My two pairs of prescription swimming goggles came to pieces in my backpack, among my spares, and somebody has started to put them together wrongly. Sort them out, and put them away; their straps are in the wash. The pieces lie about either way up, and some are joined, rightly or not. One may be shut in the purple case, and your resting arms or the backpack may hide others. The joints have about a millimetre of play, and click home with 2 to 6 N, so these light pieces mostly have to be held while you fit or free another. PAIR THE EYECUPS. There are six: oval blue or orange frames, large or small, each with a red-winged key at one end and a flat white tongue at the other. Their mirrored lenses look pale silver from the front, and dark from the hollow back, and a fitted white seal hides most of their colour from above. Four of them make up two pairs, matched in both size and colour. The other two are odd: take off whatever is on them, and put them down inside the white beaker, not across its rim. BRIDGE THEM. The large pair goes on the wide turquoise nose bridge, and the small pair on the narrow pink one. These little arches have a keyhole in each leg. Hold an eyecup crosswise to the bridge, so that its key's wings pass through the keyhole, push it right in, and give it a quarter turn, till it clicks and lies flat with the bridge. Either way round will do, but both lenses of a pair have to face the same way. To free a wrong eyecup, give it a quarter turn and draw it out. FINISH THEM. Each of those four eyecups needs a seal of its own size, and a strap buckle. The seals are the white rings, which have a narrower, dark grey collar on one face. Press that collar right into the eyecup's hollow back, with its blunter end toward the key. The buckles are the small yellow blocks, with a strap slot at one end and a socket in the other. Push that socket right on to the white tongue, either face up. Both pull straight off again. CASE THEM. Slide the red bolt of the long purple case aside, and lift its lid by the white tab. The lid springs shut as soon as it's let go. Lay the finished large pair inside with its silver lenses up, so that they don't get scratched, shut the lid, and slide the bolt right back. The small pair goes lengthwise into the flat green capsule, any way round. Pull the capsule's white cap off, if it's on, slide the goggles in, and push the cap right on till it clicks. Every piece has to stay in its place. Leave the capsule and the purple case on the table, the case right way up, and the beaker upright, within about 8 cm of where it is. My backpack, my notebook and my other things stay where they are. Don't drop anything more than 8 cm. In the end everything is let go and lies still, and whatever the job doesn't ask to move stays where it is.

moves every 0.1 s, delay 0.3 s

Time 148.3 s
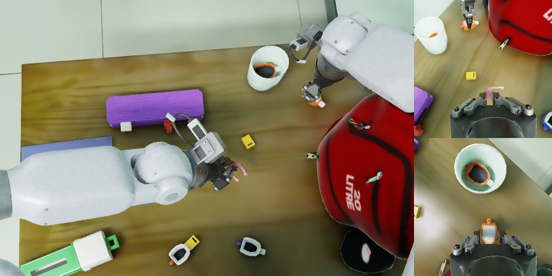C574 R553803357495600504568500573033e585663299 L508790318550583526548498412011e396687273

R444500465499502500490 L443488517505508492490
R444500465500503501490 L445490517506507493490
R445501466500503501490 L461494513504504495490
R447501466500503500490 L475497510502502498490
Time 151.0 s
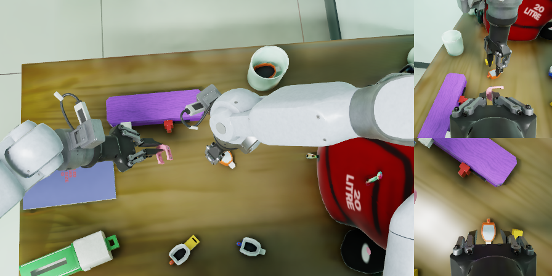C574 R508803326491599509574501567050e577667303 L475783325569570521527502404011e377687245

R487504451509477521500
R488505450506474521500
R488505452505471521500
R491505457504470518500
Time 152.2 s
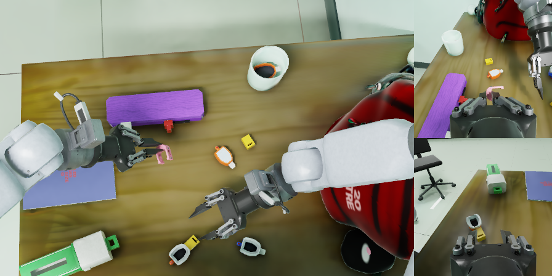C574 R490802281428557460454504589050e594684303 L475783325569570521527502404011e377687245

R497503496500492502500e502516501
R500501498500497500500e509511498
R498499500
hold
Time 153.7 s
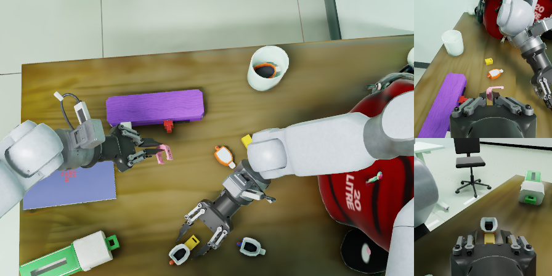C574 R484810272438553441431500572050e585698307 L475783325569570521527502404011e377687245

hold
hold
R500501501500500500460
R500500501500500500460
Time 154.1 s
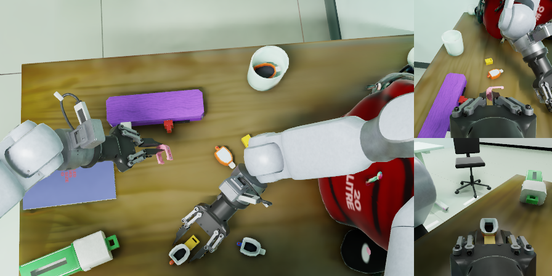C574 R483811272438553442431500573050e585700307 L475783325569570521527502404011e377687245

R500500500500500500460
R500500499500500500468
R500500499500500500468
R500500499500500500468
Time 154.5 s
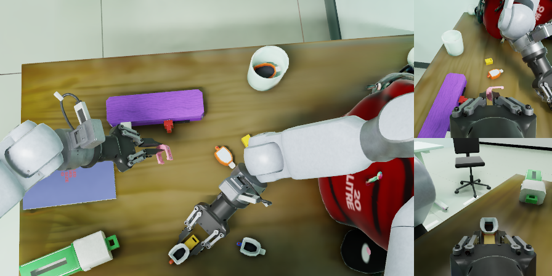C574 R483811272438553442431500573032e585700307 L475783325569570521527502404011e377687245

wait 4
R500493500 L507499501
R500486500 L514497501
R497469505503500500490 L525494501
R493456509506500500490 L531494501
R487447516512500500490 L524495499
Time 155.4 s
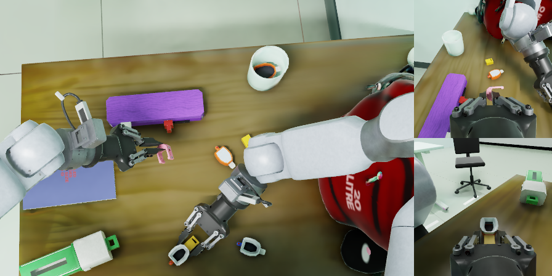C574 R483809272438553442431500573032e586696307 L477782326568570521527503404011e378686246

R484445519516500499490 L513498499
R483444521518500499490 L504500500
R483445522519500499490 L502500500
R491457527524500500490
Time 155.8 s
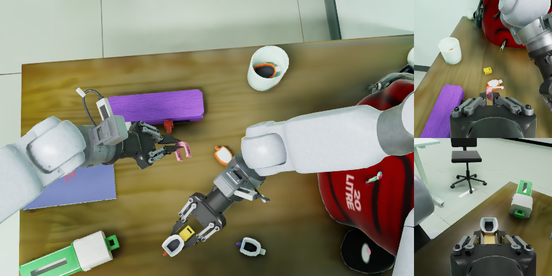C574 R479790278439562451432490573032e588680304 L486780326569570521527503404011e380685251

R498468533528499502490
R509484537532498504490
R514494542535498505490
R520499540534497507490
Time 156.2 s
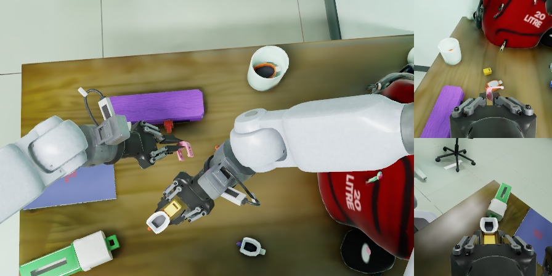C574 R475773290438575475432466565032e591661297 L486780326569570521527503404011e380685251

R520499539534495509490
R529501537531495510490
R536502534528494511490
R544505532525494510490
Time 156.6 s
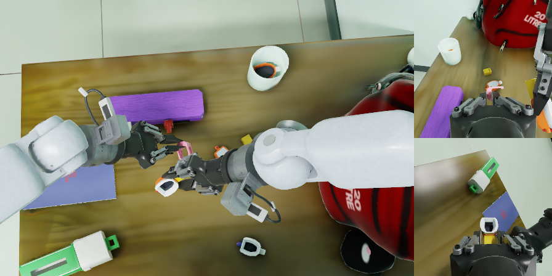C574 R480770309429570512437430532033e599656290 L486780326569570521527502404011e380685252

R547506532523494510490
R534509526517497507490
R519513518511499504490
R501509505505499502490
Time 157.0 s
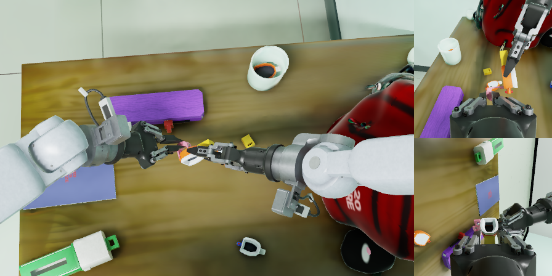C574 R495768321416547526450414493033e610662287 L486780326569570521527502404011e380685252

R496510502
R494505499
R497502500e494499504
R499501502e495498503
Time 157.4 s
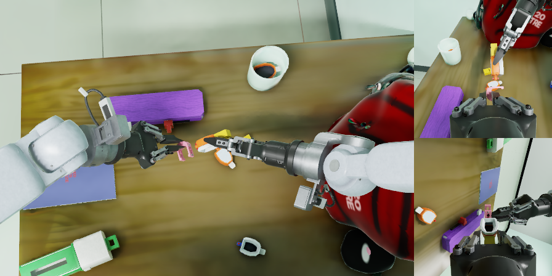C574 R498772325414541530453413484033e613668287 L486780326569570521527502404011e380685252

hold
R502500502
R502500503
R501500503
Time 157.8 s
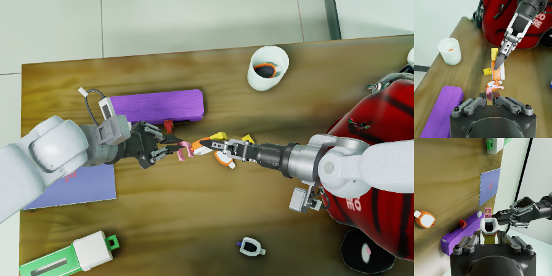C574 R497773324414541530453413485033e611668289 L486780326569570521527502404011e380685252

R501500502
hold
hold
hold
R500500500499499500490
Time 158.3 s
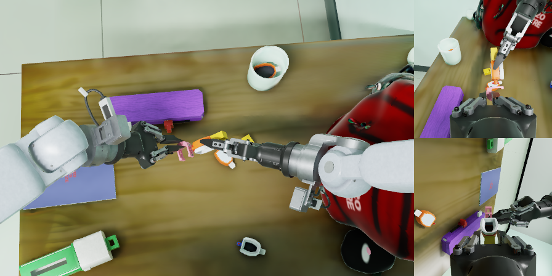C574 R497773325414541530453413485033e611668289 L486780326569570521527502404011e380685252

R499501499
R498501500
R497502498
R496503498
R495503497
R494503497
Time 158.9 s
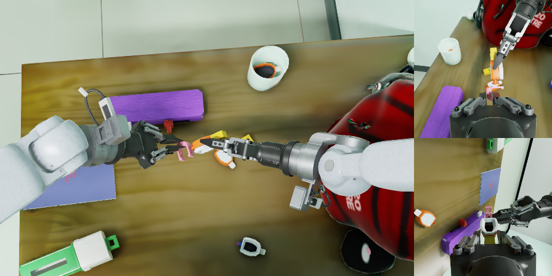C574 R497773325414542529453413485033e611668289 L486780326569570521527502404011e380685252

R494504497
R493504497
R495503498
R497502498
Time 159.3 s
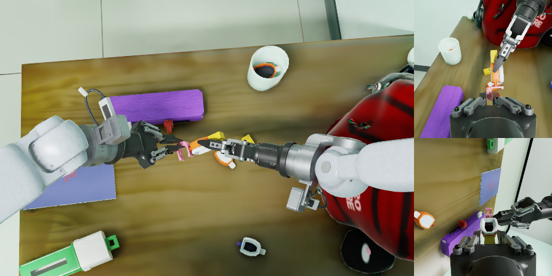C574 R495774324414541529453413485033e610669290 L486781326568570521527502404011e380685252

R498501499
R499501499
R499501498
R499501498
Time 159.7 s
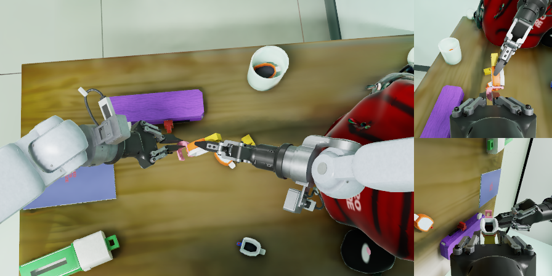C574 R494775324414542529453413485033e609669291 L486781326569570521527502404011e380685252

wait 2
R499500499494502498490
R500500500489505497490
R500499500481511494490
R500500500473516492490
R500499500470517491490
R500498500469518491490
R500498500469518490490 L501498500
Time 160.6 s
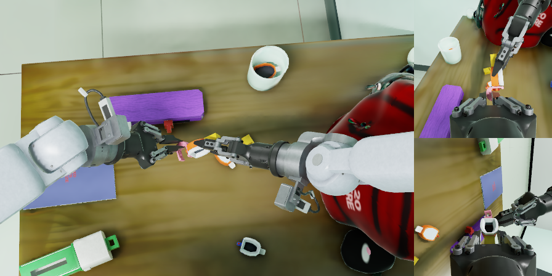C574 R494775324422557528446418518033e608665290 L486781326568570521527502404011e380685252

R500498501469518490490
R500498502468518491490 L500499502
R499499503469518491490 L500499502
R499499504471517491490e472498513 L500499502
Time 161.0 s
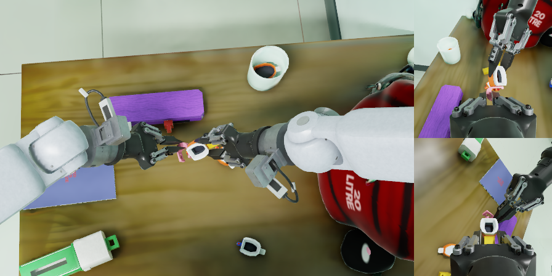C574 R494776324439578514448447567033e602658289 L486781326569570521527502404011e380685252

R499500503472516492490e473502514
R500500503481511495490
R500500503490506497490
R500500501496503498490
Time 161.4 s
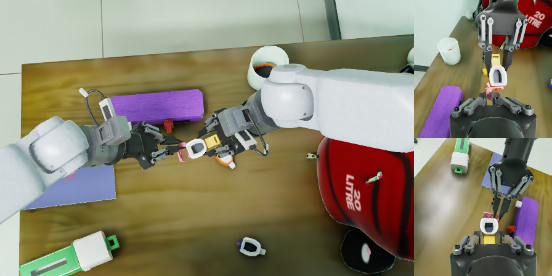C574 R495776324451587490465491593033e594657293 L486781326569570521527502404011e380685252

hold
hold
hold
R500501500500500500514
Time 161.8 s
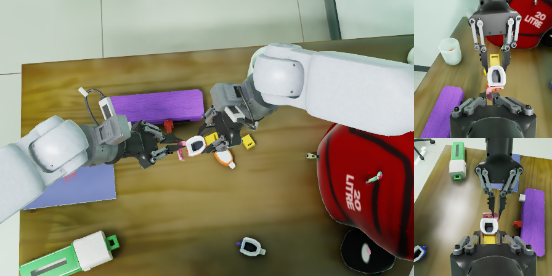C574 R495776324453587485470500595033e590658295 L486780326569570521527503404011e380685252

R500501500500500500514
R500501500500500500512
L499502499
L499502499
L499502499
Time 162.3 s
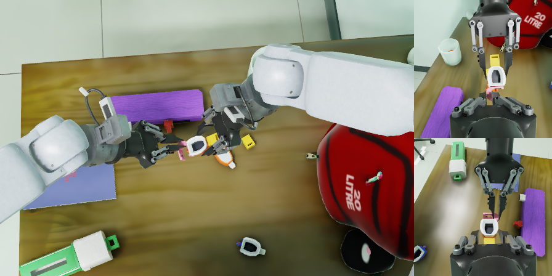C574 R495776324453587485470500595044e590658295 L486780326569569521527503404011e380685252

L499501499
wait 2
R503494502
R506489502
R507476504500502501506
R507467504500504501506
R490461502501511503500 L498503497504504503490
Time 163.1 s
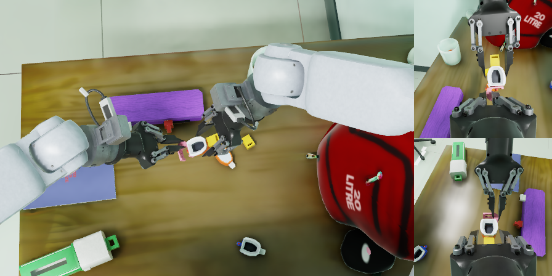C574 R496774324453587485470500595045e592656294 L486780326569569521527502404011e380685252

R472459499502517505500 L496505494508509507490
R471473493503522506500 L495509488515519514490
R476486493503527507500 L494512484520528519490
R492509489501530507500 L495513479519532520490
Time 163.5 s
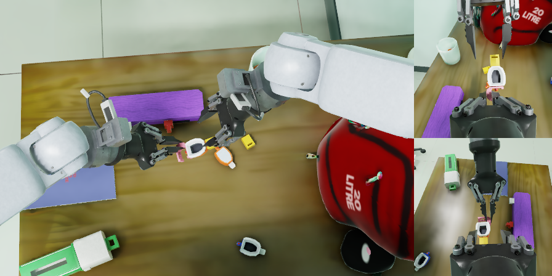C574 R492760327447585494487498599050e597652289 L485782325566572521521509403011e381684252

R503523489502531508500e517515500 L493514479518533521490e507489509
R513534487501530508500e513521506 L493515479515535521490e511489514
R517536486500527507500 L495514478512535520490
R522545488499521505500 L493514479508536520490
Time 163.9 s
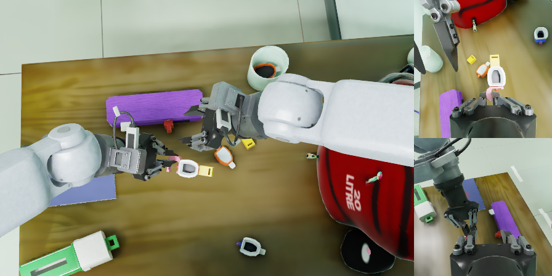C574 R488760328442577526533494594050e603655287 L481788319550585518471536411011e384679255

R526552490499515504500 L492515478503537519490
R531557493499513503500 L491515481499538517490
R532560494499513502500 L489516482496538516490e529495531
R529555494499511502500 L489515484493538514490e529502531
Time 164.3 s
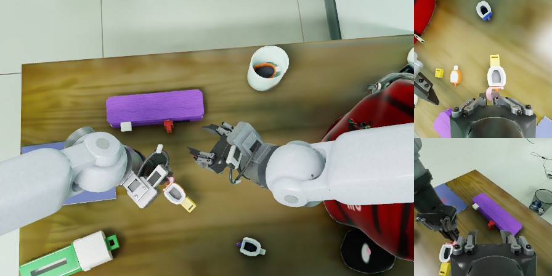C574 R496776326447571546563496578050e606667291 L478794309530595506421529446011e391673264

R527551496499510502500 L492515483489538512490
R519534498499507501500 L493517486488534509490
R512520498499504500500 L493518488488531507490
R504506501 L496520493492520504490
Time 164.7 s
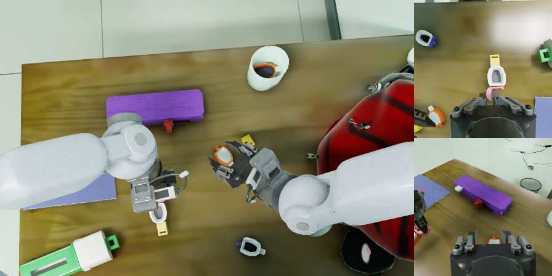C574 R508797326452568555575499566050e607681296 L474800300507599484400507498011e403671277

R502503500 L499521497495510502490
L500515498497503501490
L501509499
L501504500500500500514
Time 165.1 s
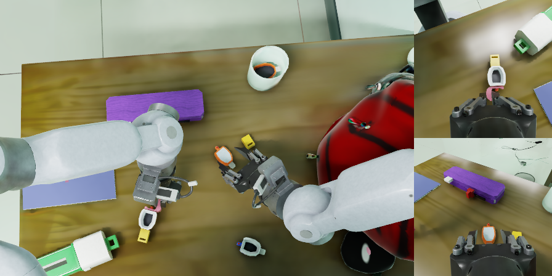C574 R511802325454569556577500563050e608687297 L471808296493596472404502528011e413675286

L501502500500500499508
L501501500500500499506
hold
hold
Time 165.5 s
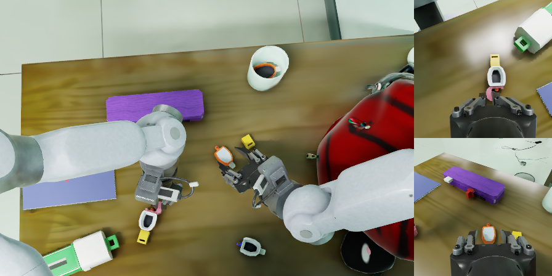C574 R511802325454569556577500563050e608687297 L471810296493596472404502529019e415677288

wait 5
R500506500 L500493500
R500511500500499500500 L500486500
R498518502 L500473500501491503500
R496521505 L500464500501482505500
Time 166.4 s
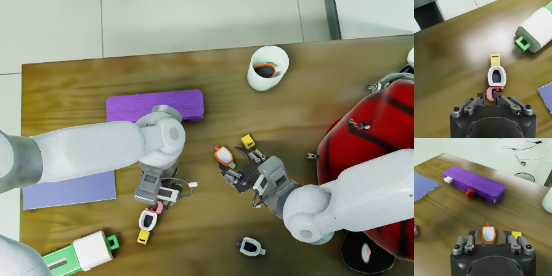C574 R511803325454569556577500563050e607688297 L472810296494596471404502529019e414676287

R495517506 L498463501502469508500
R495510507 L496466500502458511500
R495503504 L495469498502454513500
R497501501 L496472498503453513500e486486483
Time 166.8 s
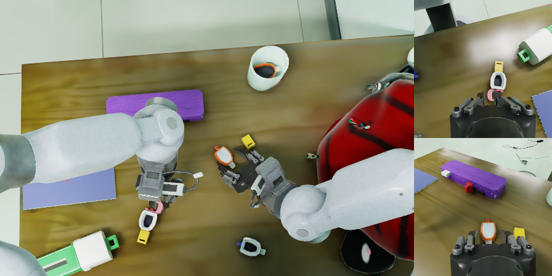C574 R510810327454569556577499564050e605691299 L472797295496595470400496501019e414667284

L496478497504453512500e481494483
L500482496504453510500
L500488496504455510500
L499493497505455510500
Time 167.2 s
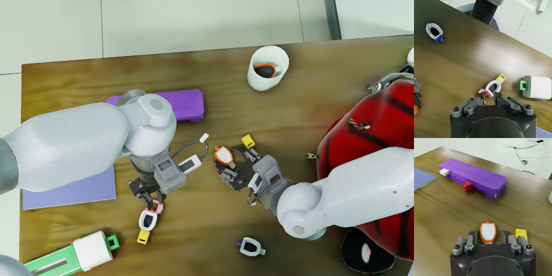C574 R509811328454569556577499564050e603693300 L470786294499596472426480436019e412659278

L498499496506455509500
L498504496507455508500
L496510494507456507500e544446493
L489515498510451509500e542455494
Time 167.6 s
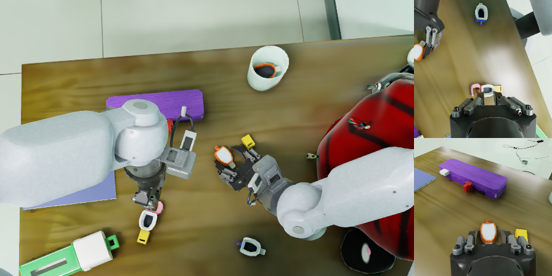C574 R509811328454569556577499564050e603693300 L471784294503598480488480403019e410654273

L486522497511446508500e523478497
L486526495511443506500e516491503
L485531492510442504500
L484535490510442503500
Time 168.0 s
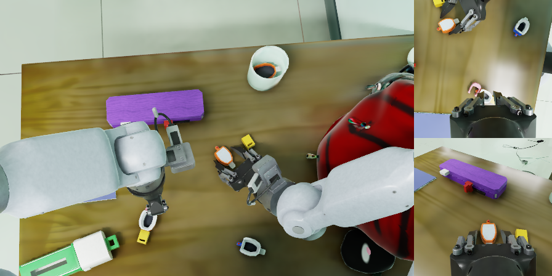C574 R509811328454569556577499564050e603693300 L473788293507599493541490409019e417646272

L486532487508452501500
L493525484505469499500
L499512492502485499500e485522506
L500505493499497499500e488513501
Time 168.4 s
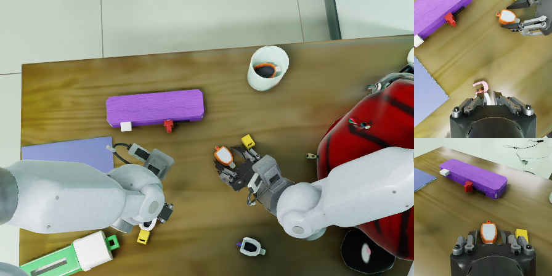C574 R509811328454569556577499564050e603693300 L470800292504599513592502461019e418648275

L502500500
hold
hold
hold
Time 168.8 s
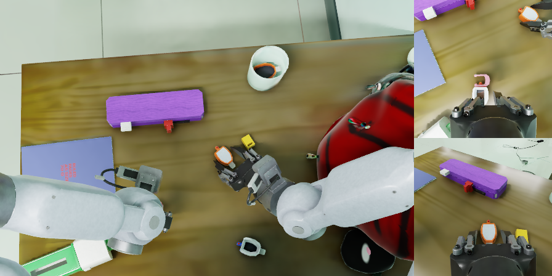C574 R509811328454569556577499564050e603693300 L470803291504599516596501473019e415654277

R500500500500499500460 L501503504
R500500500500499500460 L502506509
R501500501500500500460 L504513514500501501500
R502500501500500500468 L505517517e498523512
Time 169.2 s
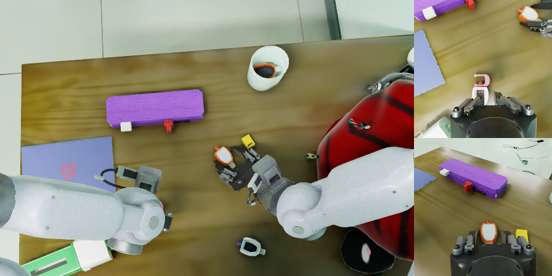C574 R508811328453569556576500565040e603693300 L469803291504599516596501473019e415656278

R502500501500500500468 L504517512e492525509
R501500501500500500468 L503515506
L502508502
L501503502
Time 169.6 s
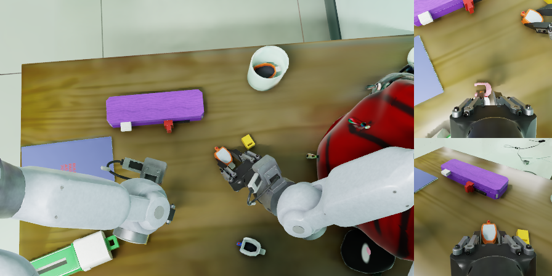C574 R508811328453569555576500565033e604693300 L471809296503599516596502472019e415660281

hold
hold
hold
hold
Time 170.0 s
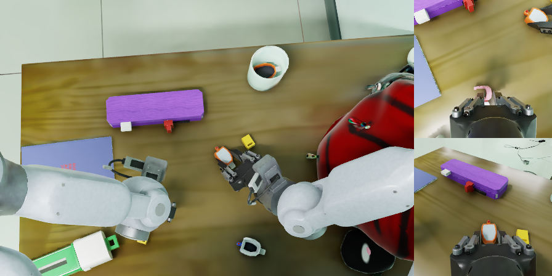C574 R508811328453569555576500565033e604693300 L471811297503599515596502473019e415664283

R501493500 L501500500500501499481
R500486500 L501500500500501500481
R497477499 L499500500500500500490
R496472498 L500500500500500500490e493505498
R495480499 L499500500500500500490e492505498
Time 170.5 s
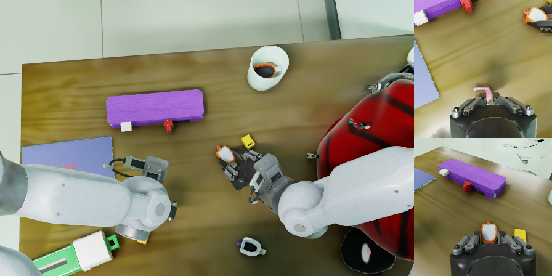C574 R510809328454569555577499564033e605691299 L471811297503599516596501472011e414664283

R495490499
R496497498
R496497499
R496497499
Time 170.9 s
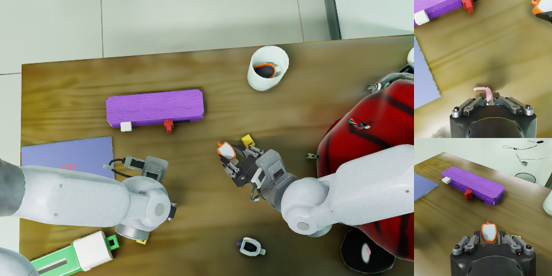C574 R510803328454569555577499564033e607687297 L471811297503599516596501472011e413665282

R496497499
R497497499
R498498499
hold
hold
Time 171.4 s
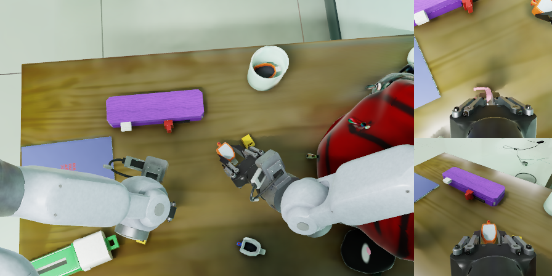C574 R509803328453569555576500565033e607687297 L471811297503599516596501472011e413665282

hold
L501493500
L501486500
R498495500503494496490 L503474504502502497490
R497491500507489491490 L505466506505505494490e470487470
R495482499514478484490 L509466512511510488490e454496457
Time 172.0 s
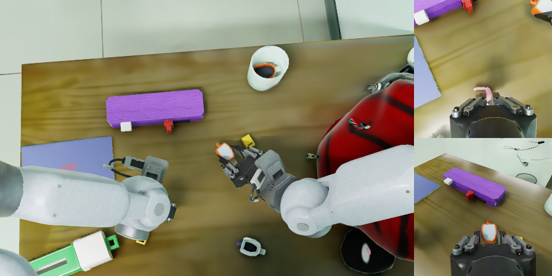C574 R509802328453569555576500565033e606685297 L471809297503599515596501472011e410664279

R493476498518468478490 L515469515515515482490
R493471499521465475490 L514473514516517480490
R494469500523465474490 L513474515517517479490
R494470498523464474490 L513474516517517479490
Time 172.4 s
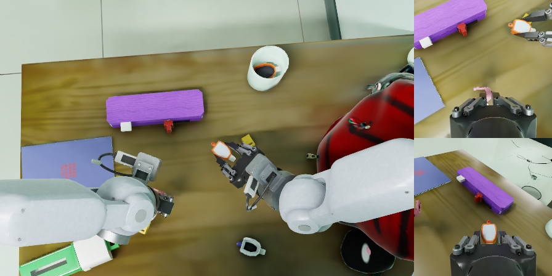C574 R505795328450569553550472582033e598673298 L476795302523593528589491456011e397662265

R494470499523464475490 L512475518518517479490
R495470500524464475490 L511475521518517479490e477531469
R495470501525464476490e476459474 L510477521517517479490e486530485
R495470501525465476490e483465472 L509478521516515481490
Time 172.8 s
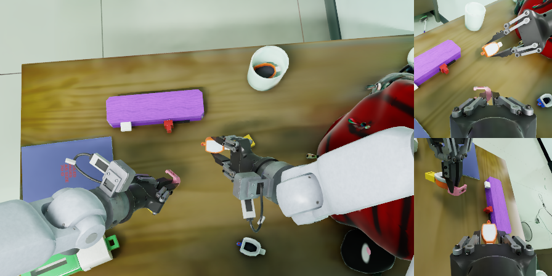C574 R501781327447569549488436576033e584651293 L484784309559571539568482429011e382670247

R494469501525466477490 L507481520515514483490
R493469501525465477490 L504489514510509489490
R495470502526465477490e476470464 L500497509505504495490
R495480502521473483490e492484479 L501498503502502498490
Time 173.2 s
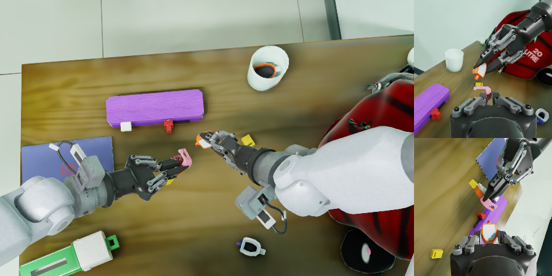C574 R496768326444569546434429527033e572635282 L490773316585540534543486411011e378679243

R493489500515481488490 L501499502
R493502497507490493490
R495509498503497498490e511511515
R496509499e525515521
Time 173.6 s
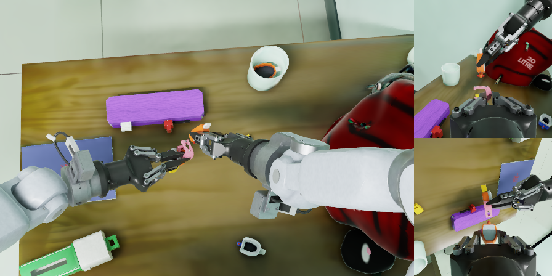C574 R492760325443570544418449475033e564626273 L489772318588535533539488409011e379681246

R497506498
R498502500
Re507503504
Re507503503
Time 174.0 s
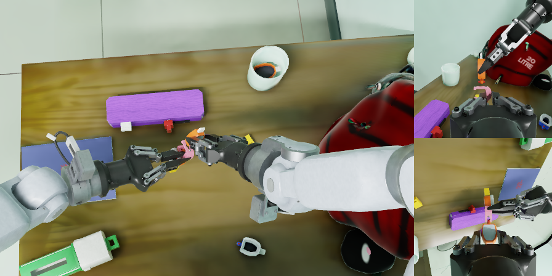C574 R490762324443570544418451471033e565628275 L490772318588535533539488409011e379681247

hold
hold
R501501502
hold
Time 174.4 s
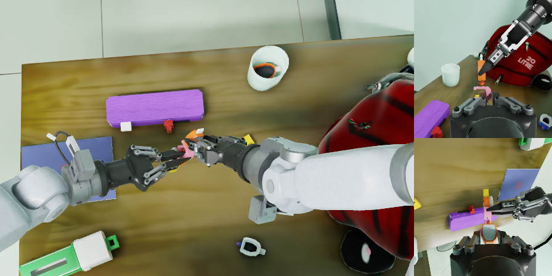C574 R490763324443570544418451471033e567629276 L490772318588535533539488409011e379681247

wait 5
R501501501
Re521509508
R500502501e527513511
R496501499
R497503499
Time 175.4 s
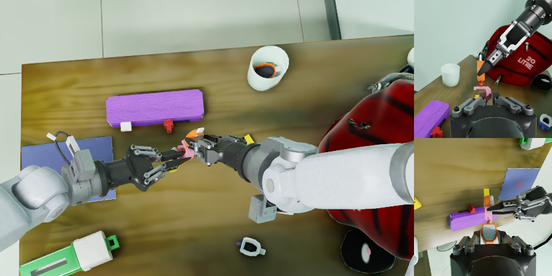C574 R491763324444570544417452471033e569630277 L490772318588535533539488409011e379681247

R497504499e518513511
R498505498e522516513
R497505498
R498505498
